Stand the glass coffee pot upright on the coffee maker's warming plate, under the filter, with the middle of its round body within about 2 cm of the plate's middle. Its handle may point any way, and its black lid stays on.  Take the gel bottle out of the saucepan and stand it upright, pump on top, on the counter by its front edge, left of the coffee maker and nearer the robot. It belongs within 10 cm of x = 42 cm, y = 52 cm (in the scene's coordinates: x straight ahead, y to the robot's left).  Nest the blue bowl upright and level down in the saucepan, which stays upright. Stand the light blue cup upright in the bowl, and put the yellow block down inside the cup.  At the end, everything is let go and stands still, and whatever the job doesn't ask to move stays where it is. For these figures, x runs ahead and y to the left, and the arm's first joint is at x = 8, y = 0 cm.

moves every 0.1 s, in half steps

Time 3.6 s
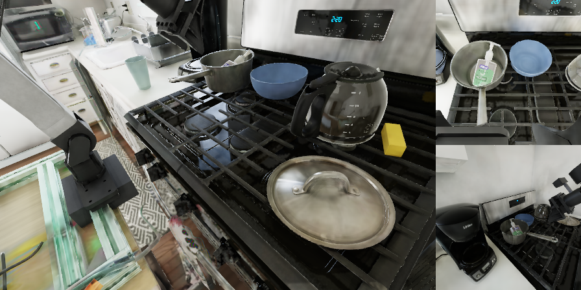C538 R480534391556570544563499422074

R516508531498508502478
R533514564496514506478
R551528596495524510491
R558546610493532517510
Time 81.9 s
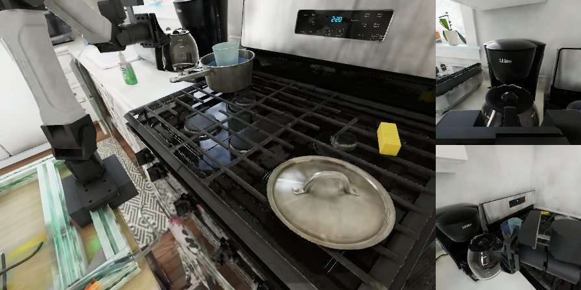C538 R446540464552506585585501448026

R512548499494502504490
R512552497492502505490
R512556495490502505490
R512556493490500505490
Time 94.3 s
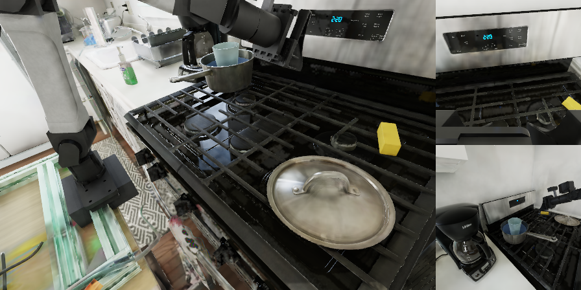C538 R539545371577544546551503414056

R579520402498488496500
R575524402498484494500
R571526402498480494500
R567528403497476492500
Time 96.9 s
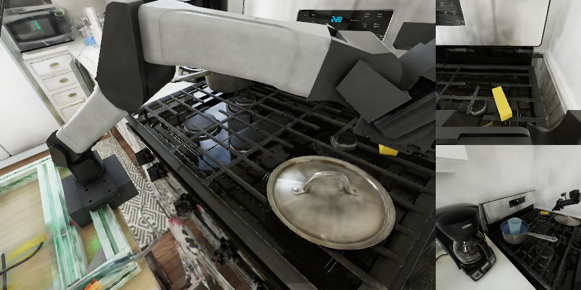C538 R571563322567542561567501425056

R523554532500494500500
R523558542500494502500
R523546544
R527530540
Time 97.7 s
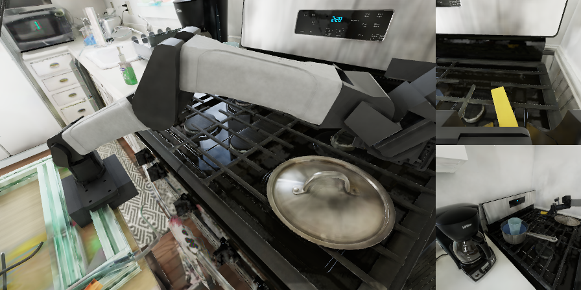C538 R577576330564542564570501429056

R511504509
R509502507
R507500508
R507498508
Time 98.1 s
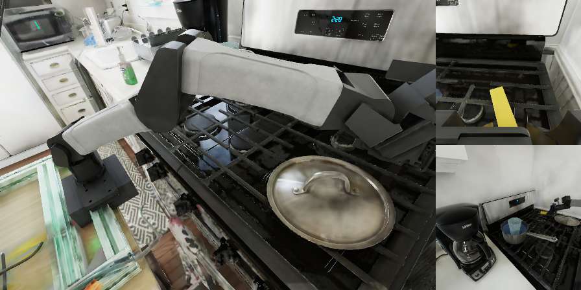C538 R577576330564542564570501428056

R507500508
R505500508
R504500506
R500502504
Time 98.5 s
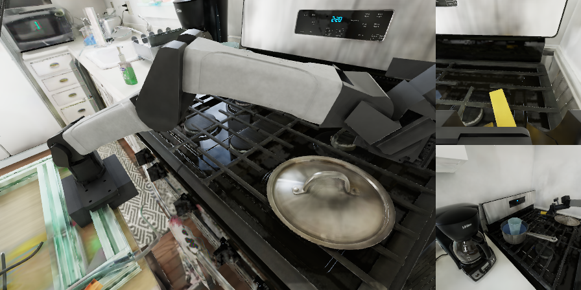C538 R578576331565542563569501428056

hold
hold
hold
R498502498500498500460
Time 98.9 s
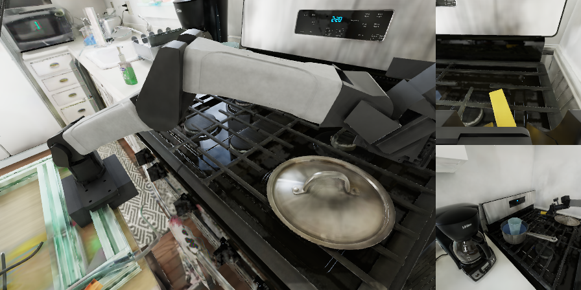C538 R578576331565543563569501427048

R498500500500498500460
R500500498500498500460
R500500500500498500474
R500500500500498498475
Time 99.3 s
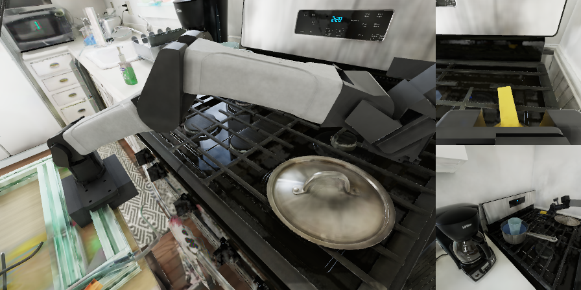C538 R578576331565543563569502427026

R500500500500500498475
R492468497
R481438493500498500490
R468402506494492496490
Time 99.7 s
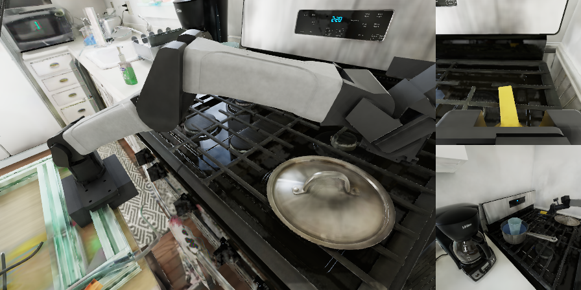C538 R576576332563545564569505428026

R463364521487488487490
R454342556476478472490
R439330591465468463490
R429340624459458459490
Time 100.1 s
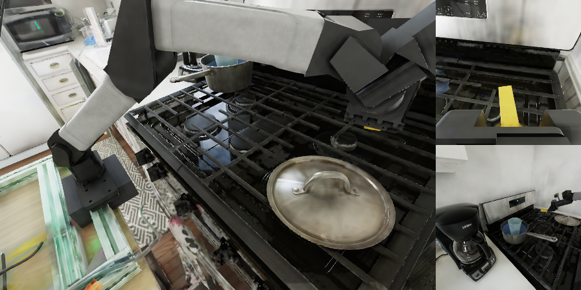C538 R567561340558548566577495436026

R426360636457456459490
R423384626455458463490
R422398608455462465490
R423400598455464465490
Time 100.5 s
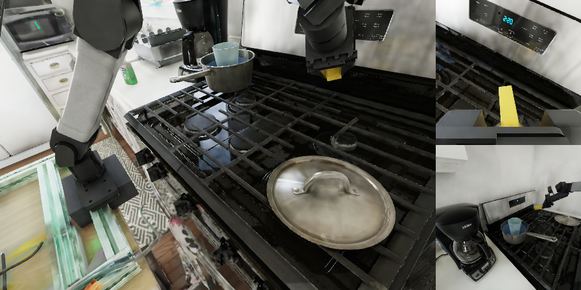C538 R555547364547555569588474461026

R425394598455464463490
R423392600455462461490
R423392602457462459490
R425392598456462455490
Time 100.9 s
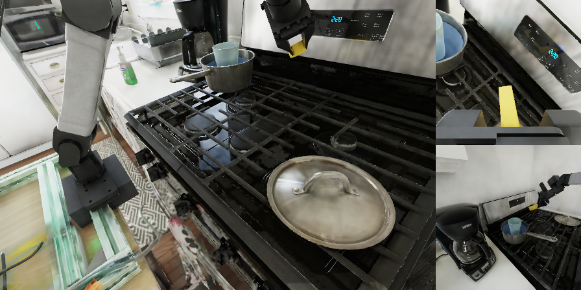C538 R541539384536565566591460490026

R427388594456460453490
R425388592456458451490
R425390592458458449490
R421402590458456449490
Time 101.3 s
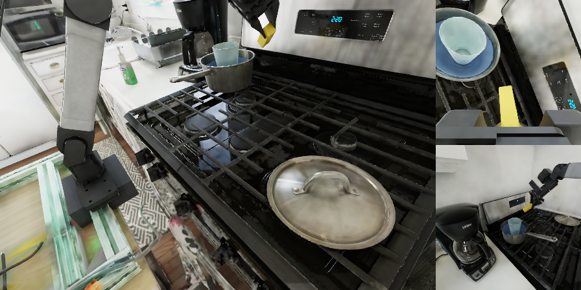C538 R527531403529575559583449524026

R420412586456456449490
R420424580456456449490
R424432576456456449490
R427444568456456453490
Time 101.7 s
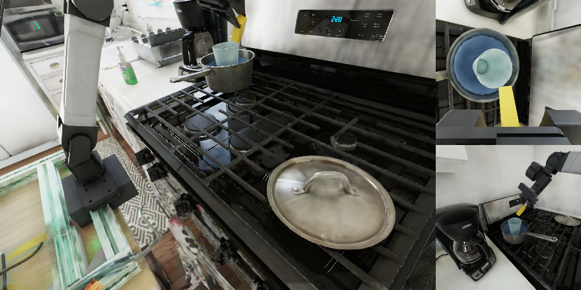C538 R511526421527583549561446558026

R435450565458458455490
R454464556465466461490
R465482547468472468490
R486490523476484478490
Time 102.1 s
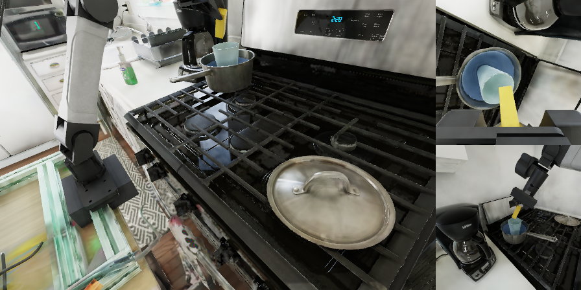C538 R500523432531587540538451578026

R501486508487492483490
R508480497495498486490
R508478493499500490490
R504480496499500492490
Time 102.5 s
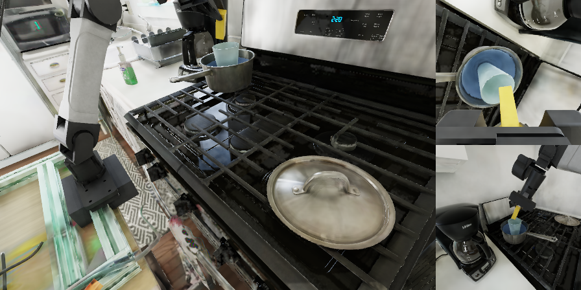C538 R500523433533587537535453581026

R502480496502500494490
R502482498502500494490
R500484498
R500486498
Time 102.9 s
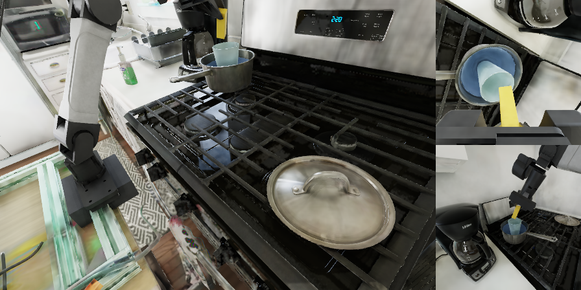C538 R501522433535587536534453581026

R498486500
R498488500
R498490500
R498492498
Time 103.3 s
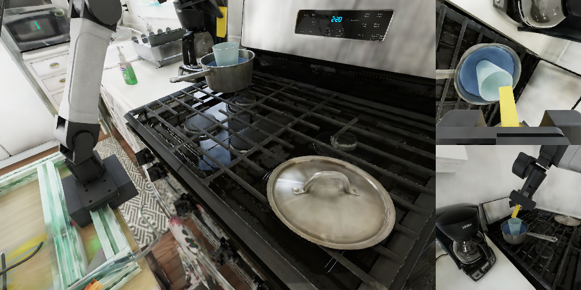C538 R501521433535586537534452581026

R498496498
R498496498
R498496498
R498496498
R498496498
R498496498
R498496498
R498496498
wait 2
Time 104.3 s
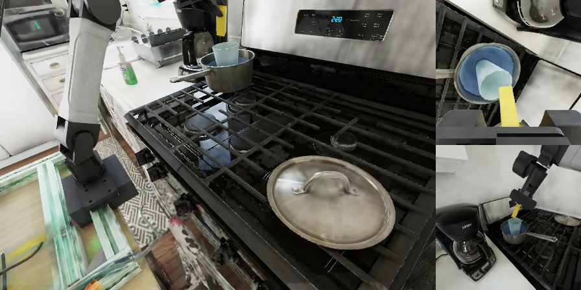C538 R501520433536586537533451581026

hold
R500504500
R498504500
R500504500
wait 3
R511532509488492499490
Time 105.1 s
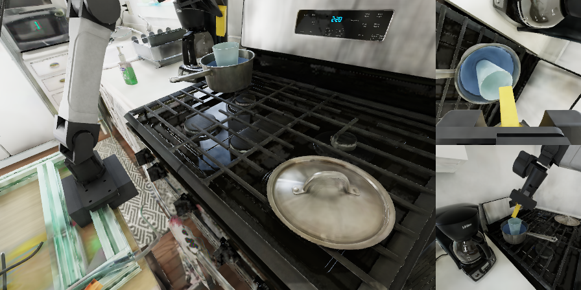C538 R501521433536586537533452581026

R523560516478484498490
R524586520470482500490
R524610522466484505490
R520612521468488506490
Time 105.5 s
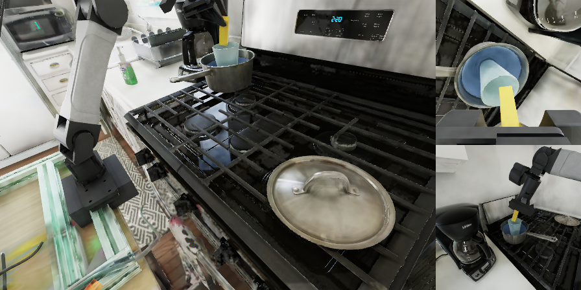C538 R503529435533590530527461588026

R513596519472490506490
R509584515474492504490
R511580515478494504490
R513576513480494504490
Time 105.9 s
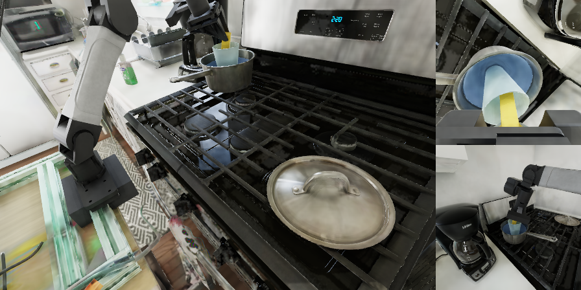C538 R503540437529593522524471593026

R513572511480494504490
R513560509484496503490
R511550509486496503490
R509536507490498501490
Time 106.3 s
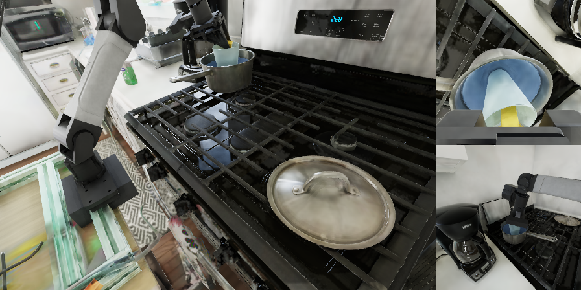C538 R504545437527595517522477595026

R509530507494498500490
R506528506
R506528506
R506530504494500500490
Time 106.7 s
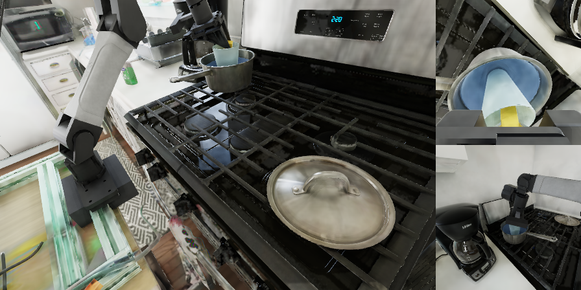C538 R504545438528595517522477595026

R506530504494500500490
R504530502492500503490
R502530500492500505490
R502520502
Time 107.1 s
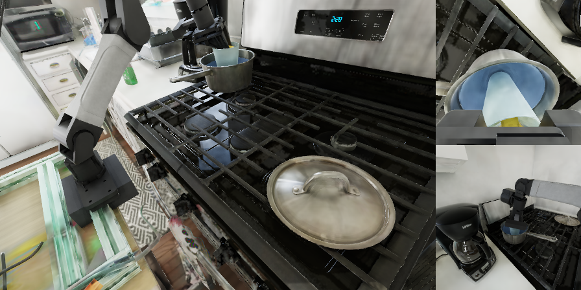C538 R504550438526596513522481596026

R502496502
R502480502
R500482502
R500482502
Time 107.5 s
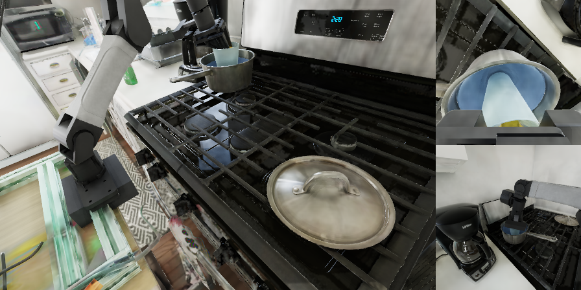C538 R505550438526596513522481596026

R500490498
R500490498
R500490498
R500490498
R498490498
R500492498
R498492498
R498492498
R498492498
R500496498
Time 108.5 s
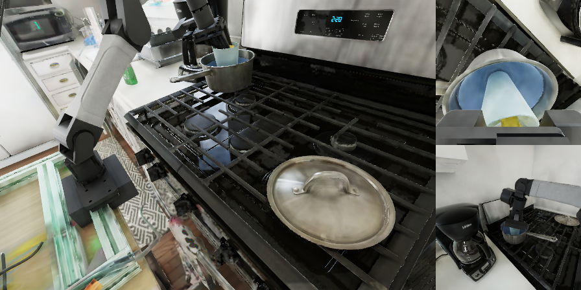C538 R505549438527595514522480595026

hold
R500506500
R500506500
R500506500
R500506500498500500514
R500506500498500500509
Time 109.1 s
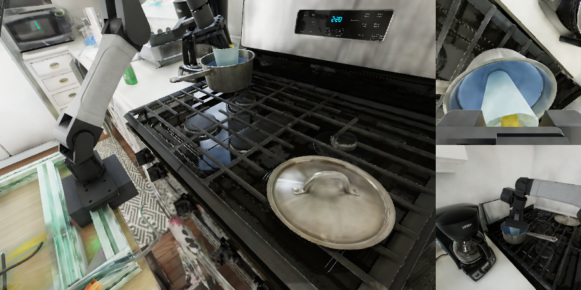C538 R505548438527595515522479595032

R500506500498500500508
R500506500
R500506500
R500506500
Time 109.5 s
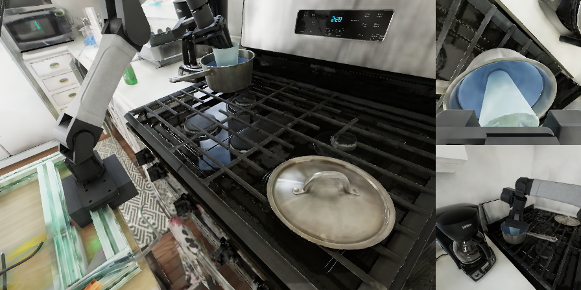C538 R505548438527595515522479595034

R500504500
R500506500
R498480496506502500500
R497456492514506497500
R495432488520508495500
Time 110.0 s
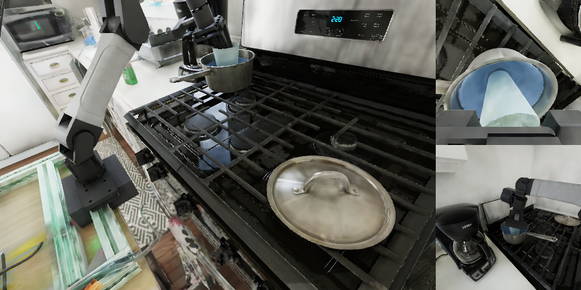C538 R505548438528595515522479595033

R493408486528510494500
R493392483531512492500
R493392481536514493500
R493406481532512496500
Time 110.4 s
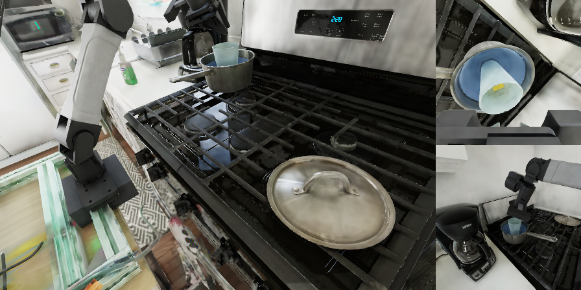C538 R503531436535590527523463590033

R491422481528512500500
R497452484520510502500
R501472488514508503500
R505486490510506503500
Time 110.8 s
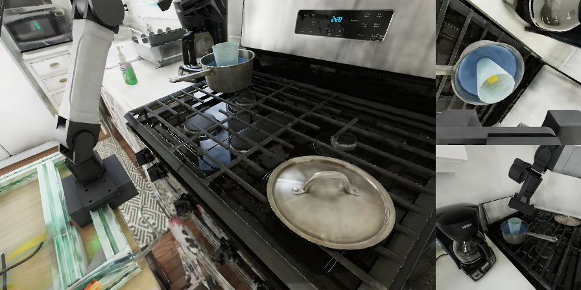C538 R502524435537587533525457587033

R505488490508506503500
R505488490508504503500
R505488490508504503500
R505488490508504501500
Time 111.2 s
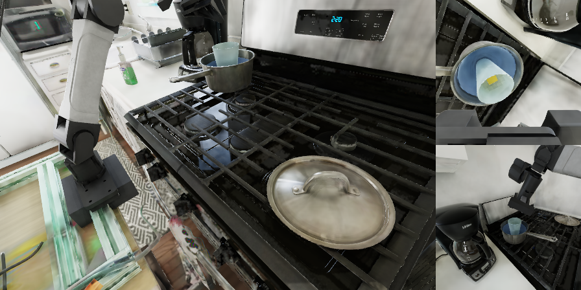C538 R502524436536587534525456586033

R505488488506504502500
R505488488504504502500
R502490494
R500494498
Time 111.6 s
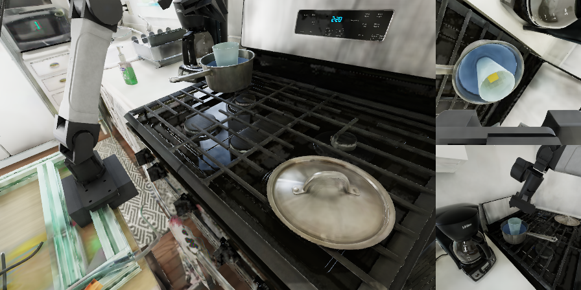C538 R502524434536587534528455585033

R500492502
R500490502
R500490502
R502494502
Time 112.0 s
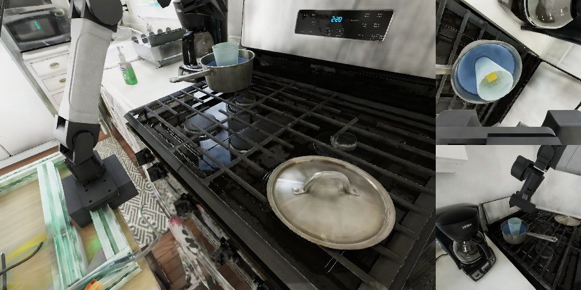C538 R502522434537586535527454584033

hold
R500504500
R500506500
R500506502
R500506502
R500504502
R500504502
R500504502
R500506502
R500506502
R500506502
R500506502
R500506502
R500506502
R500506500
R500506500
R500506500
R500506500
R500506500
R500506500
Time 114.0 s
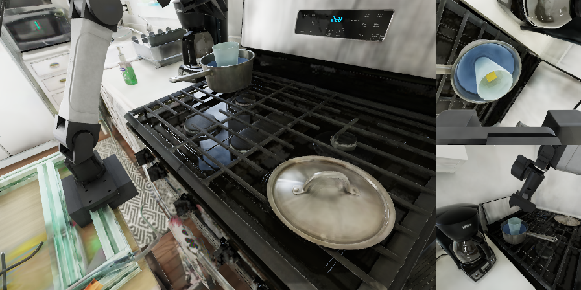C538 R502522434537586535527454584033

R500504500
hold
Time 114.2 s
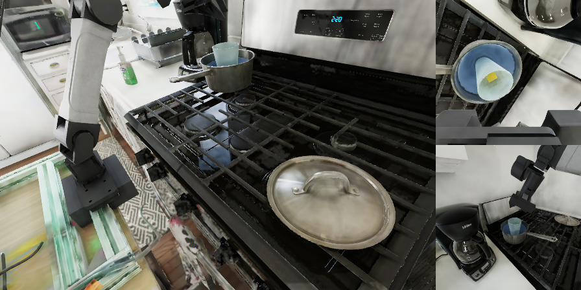C538 R502523434537586535527454584033

done
